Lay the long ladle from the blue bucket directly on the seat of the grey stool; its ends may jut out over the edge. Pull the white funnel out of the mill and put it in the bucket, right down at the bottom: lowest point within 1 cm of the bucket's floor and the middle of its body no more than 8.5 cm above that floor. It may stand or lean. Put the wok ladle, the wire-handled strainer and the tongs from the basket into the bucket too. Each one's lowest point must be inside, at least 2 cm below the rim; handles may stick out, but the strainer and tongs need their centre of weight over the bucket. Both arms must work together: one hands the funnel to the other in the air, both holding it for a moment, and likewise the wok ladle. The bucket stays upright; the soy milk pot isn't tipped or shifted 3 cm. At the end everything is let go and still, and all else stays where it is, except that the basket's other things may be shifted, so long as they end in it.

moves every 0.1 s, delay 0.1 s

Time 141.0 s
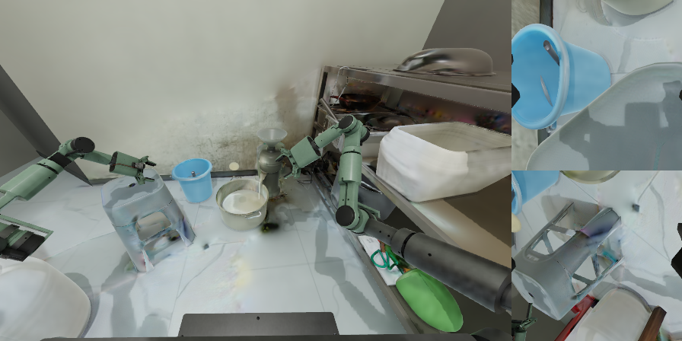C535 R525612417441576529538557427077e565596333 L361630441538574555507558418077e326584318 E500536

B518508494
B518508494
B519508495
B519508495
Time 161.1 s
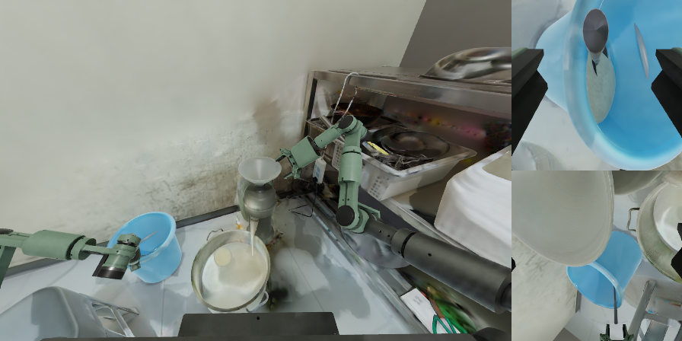C535 R528615412441576528539557428077e570599330 L365679344449581529457446573054e334594309 E500536

L500502499
hold
hold
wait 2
L497505502500502500490
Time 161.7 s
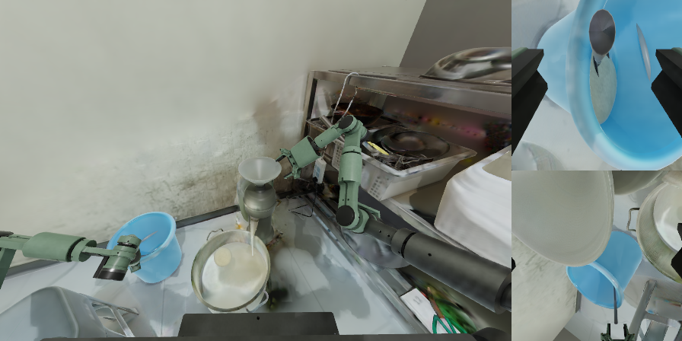C535 R528615412441576528539557428077e570599330 L365679344449581529457446573054e334595308 E500536

L494510504500502500490
L495507503500501500492
L495507503500501499490
L494510504500501499491
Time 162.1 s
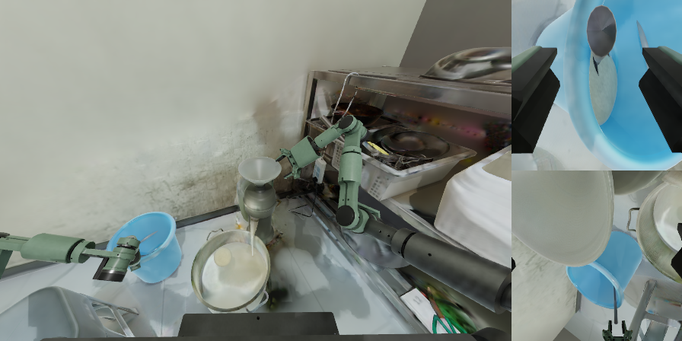C535 R528615412441576528539557428077e570599330 L363683345450581531458447574041e332594307 E500536

L495507503500501500493
L496507503
L495509504
L494509503
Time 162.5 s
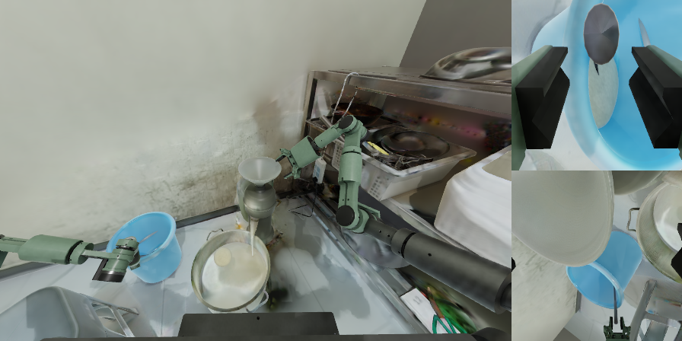C535 R528615412441576528539557428077e570599330 L361686347450581531459447574032e331594305 E500536

L495508503
L495508503
L495507502
L495507502
